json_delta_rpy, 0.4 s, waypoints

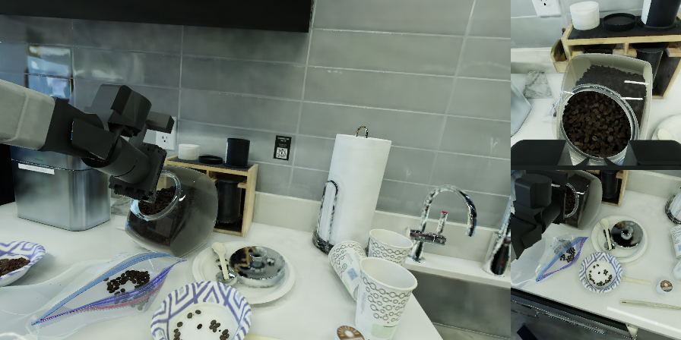R 505 171 156, 78 45 -44, 46 -88 -8, 15. Camera 200 -265 342, 84 51 -20, 54 -84 11

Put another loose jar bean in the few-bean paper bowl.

{"arm": {"position": {"x": 1.7, "y": 12.7, "z": 5.2}, "rotation": {"roll": 1.5, "pitch": 0.1, "yaw": 1.4}, "grip": 0.21}}
